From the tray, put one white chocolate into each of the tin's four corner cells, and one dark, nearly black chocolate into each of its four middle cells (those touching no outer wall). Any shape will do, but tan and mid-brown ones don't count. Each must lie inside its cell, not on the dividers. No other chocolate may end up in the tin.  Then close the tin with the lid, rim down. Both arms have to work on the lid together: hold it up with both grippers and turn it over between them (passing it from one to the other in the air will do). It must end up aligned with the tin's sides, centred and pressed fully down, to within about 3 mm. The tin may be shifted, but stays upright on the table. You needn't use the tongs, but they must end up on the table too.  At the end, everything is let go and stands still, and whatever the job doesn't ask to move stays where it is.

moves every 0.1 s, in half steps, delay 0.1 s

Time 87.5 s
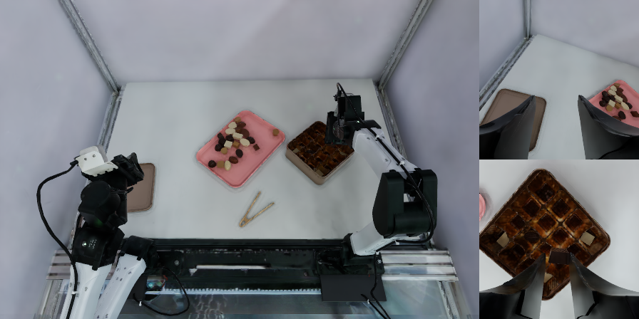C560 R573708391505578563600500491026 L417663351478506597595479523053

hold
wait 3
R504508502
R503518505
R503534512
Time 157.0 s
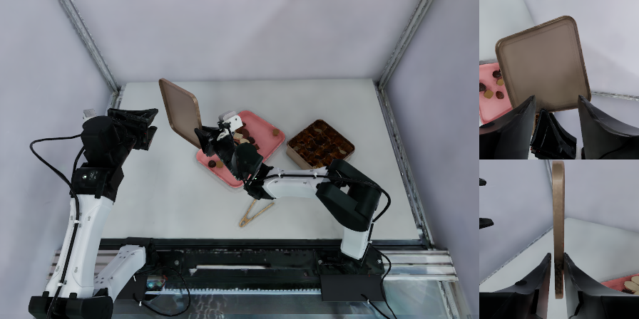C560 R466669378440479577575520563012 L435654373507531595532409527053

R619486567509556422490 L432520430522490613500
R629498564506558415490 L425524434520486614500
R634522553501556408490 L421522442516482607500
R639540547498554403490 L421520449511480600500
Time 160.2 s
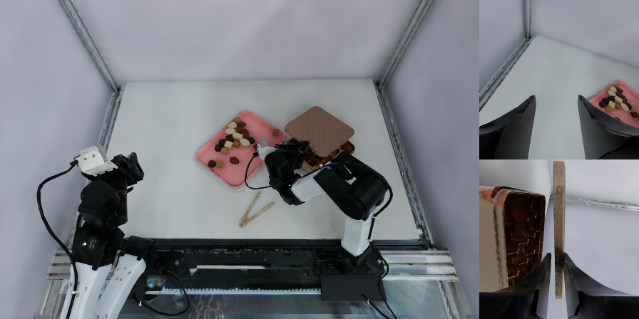C560 R549709387535517592503401517012 L417663351478505597595479523053

hold
hold
R498496501
R498496501
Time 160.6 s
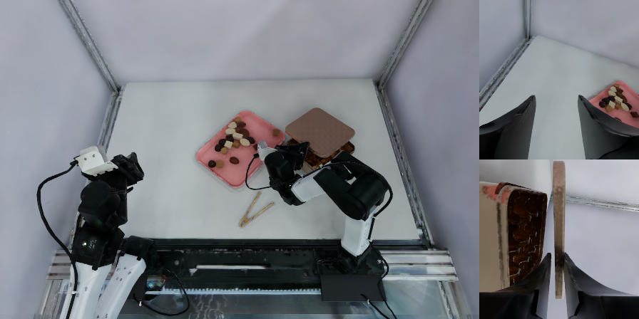C560 R549709387535518592502402518012 L417663351478505597595479523053

R498494501
R498494501
R498496501
R498496501
R498496501
R498494501
R498496501
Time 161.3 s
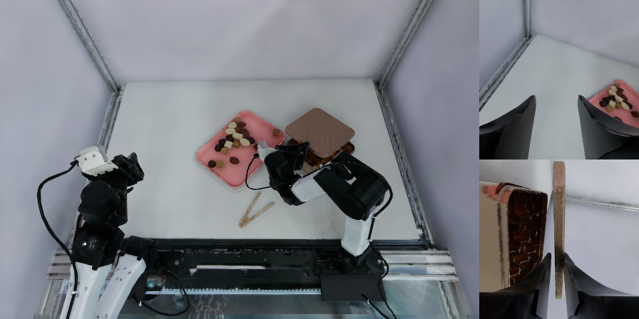C560 R549709387535518592502402518012 L417663351478506597595479523053

R498494501
R498496501
R501502497503502501490
R506512494504504499490
R509524489507508500490
R513536484507510500490
R510548486505508497490
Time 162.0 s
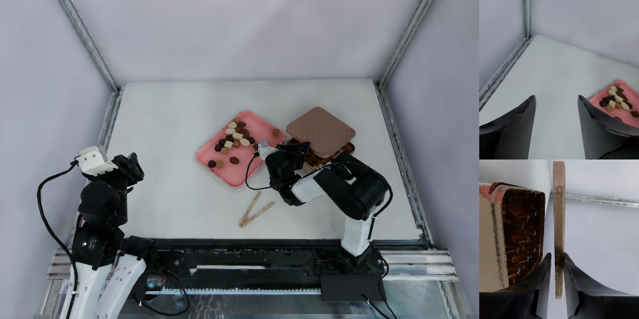C560 R550709386537515592504401515012 L417663351478506597595479523053

R508550490502506496490
R503542493
R501534497
R499524496
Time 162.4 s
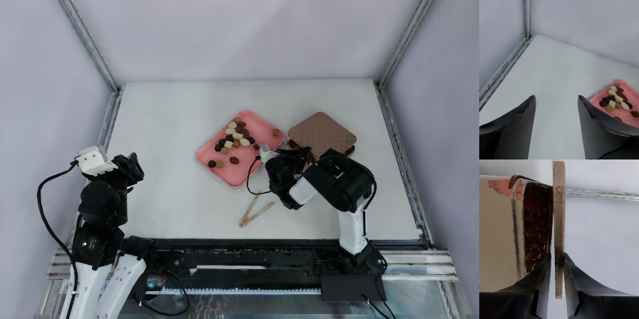C560 R552715385540514591505401513012 L417663351478506597595479523053

R499520496
R501516494
R501518494497500495490
R499518488496500493490
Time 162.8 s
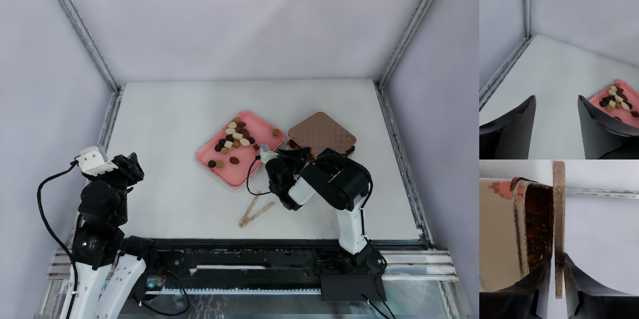C560 R552715386540513591506401511012 L417663351478506597595479523053

R501520483496500493490
R500518474496500493490
R493514468
R493510464
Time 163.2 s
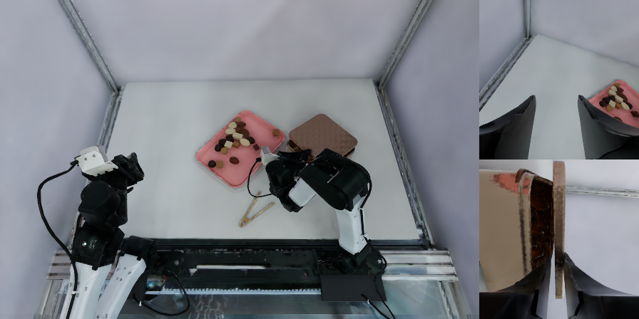C560 R552717384541513590504401513012 L417663351478506597595479523053

R493508464
R498504468
R498500472
R500500478
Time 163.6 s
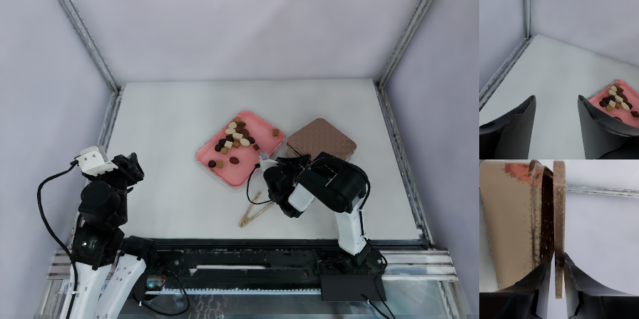C560 R551718379540513591503401513012 L417663351478506597595479523053

R502500484
R501502487500500500490
R501504487504500502490
R500508486508502504490
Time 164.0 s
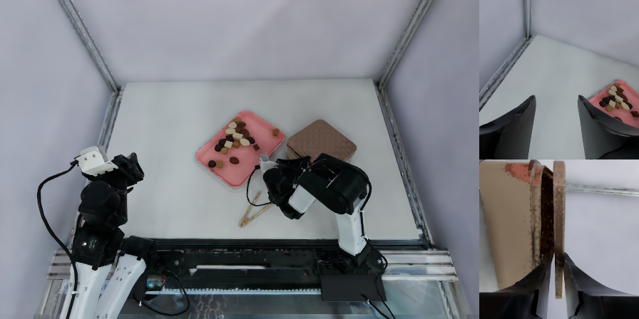C560 R551718378540513591504401512012 L417663351478506597595479523053

R497512485511502505490
R496514486511502505490
R497518488508500504490
R498510489507500503490
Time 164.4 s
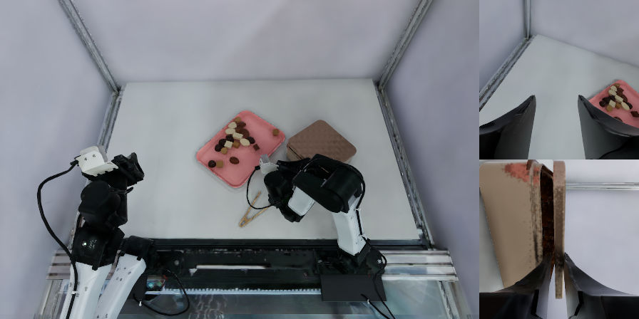C560 R551719377540510591508401507012 L417663351478506597595479523053

R497508492
R498508494
R498510494
R498512494
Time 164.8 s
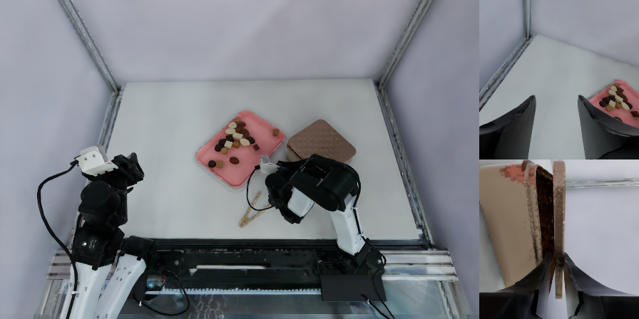C560 R551718376540508591511401504012 L417663351478506597595479523053

R498512494497498495490
R498512494497498495490
R499510496
R499506498
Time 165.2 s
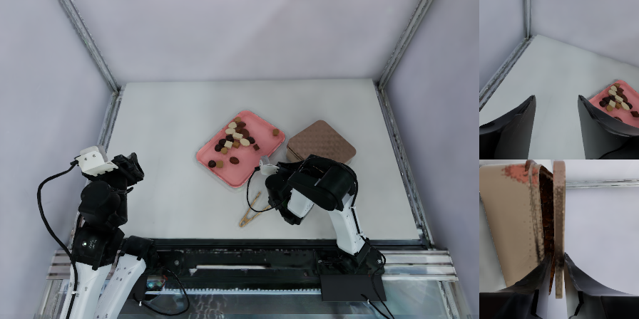C560 R551719376540508591509400505012 L417663351478506597595479523053

hold
hold
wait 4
R500500500499500503514
R500500500499500503506
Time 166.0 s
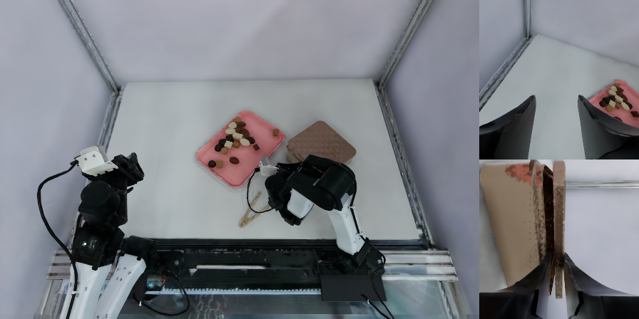C560 R551720376540508591508400505012 L417663351478506597595479523053

hold
hold
hold
R498500501497498495500
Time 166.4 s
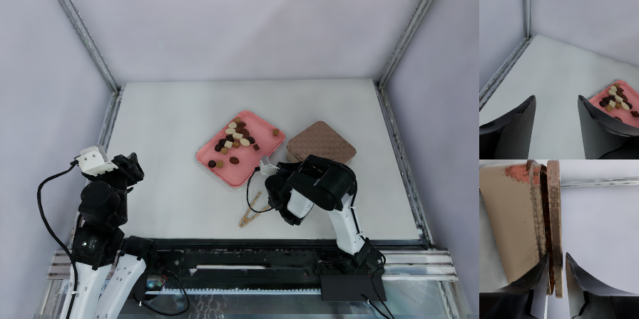C560 R551720375541508591511401504017 L417663351478506597595479523053

hold
R493500497
R488500493
R481500486
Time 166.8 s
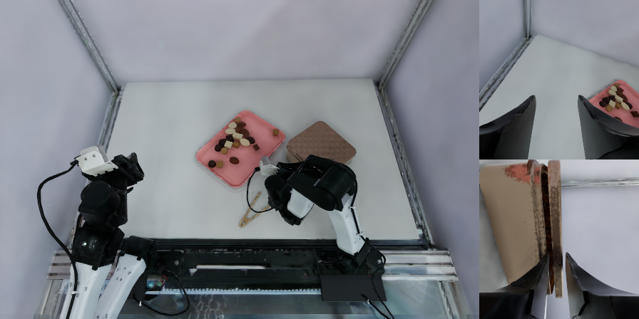C560 R551720375540508591510401505017 L417663351478506597595479523053

R475500483
R470494479498500501500
R467486479
R477452487500510522500
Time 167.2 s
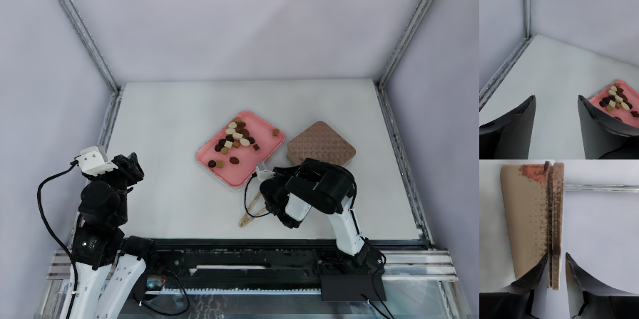C560 R547722372538511592506401509016 L417663351478506597595479523053

R485422496499516534500
R506412508491522552484
R522422512481524558484
R551464526466526568491
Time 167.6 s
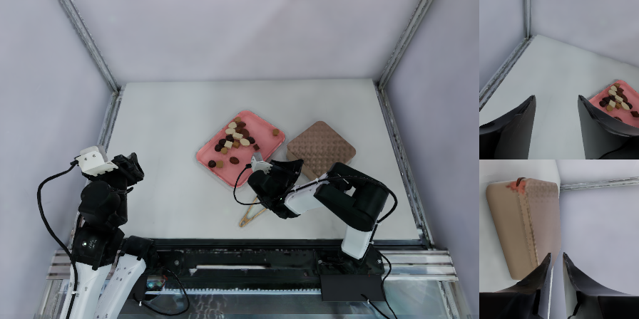C560 R543710372539517591525403507005 L417663351478506597595479523053

R574490542455528580500
R583506553450528595500
R571512556451526604500
R550514558455520609500
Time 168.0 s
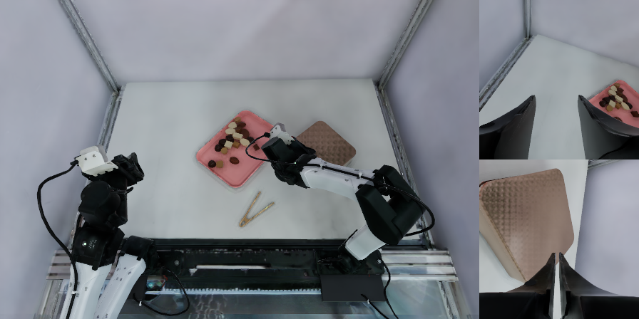C560 R555705379542547578561422514000 L417663351478506597595479523053

R534510562460518613500
R518522556464514605500
R504540550469510598500
R488564537474504580500
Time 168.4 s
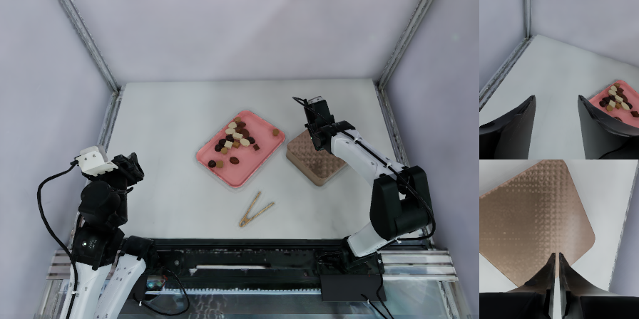C560 R567707388522577560593465510000 L417663351478506597595479523053

R483570528479500567500
R478548529493498548500
R479528533504496531500
R483520535510494519500
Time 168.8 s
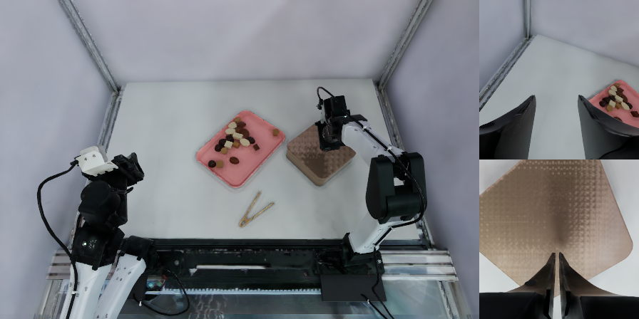C560 R567718388501589546600495508000 L417663351478506597595479523053

R489522534512494511500
R497528531512496507500
R499528532511498505500
R502516532512498504500
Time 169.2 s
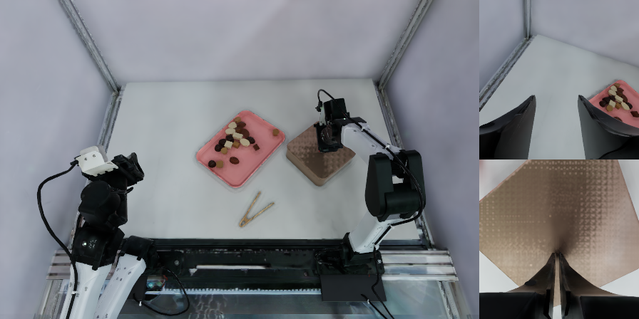C560 R566721388496588547600500509000 L417663351478506597595479523053

R503516529509498503500
R504516524507498503500
R504516521506498501500
R504516521506498501500
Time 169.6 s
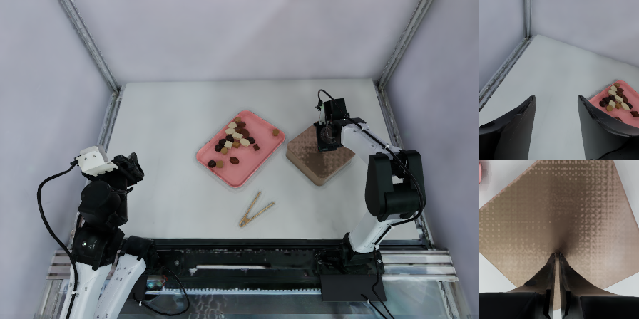C560 R565721389496587549600500508000 L417663351478506597595479523053

R504516521506498501500
R503516519
R503516512
R503516505
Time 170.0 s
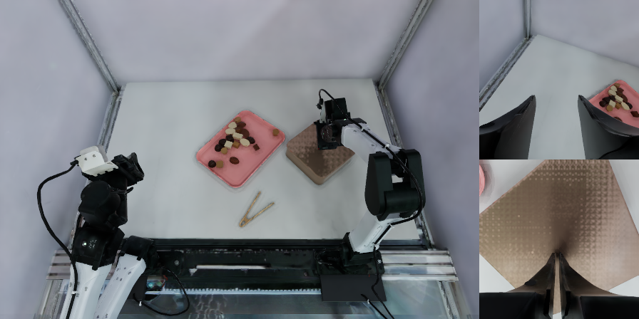C560 R565721392495585552600501508000 L417663351478506597595479523053

R503518498
R503518493
R503516493494498499500
R503518491493498497500
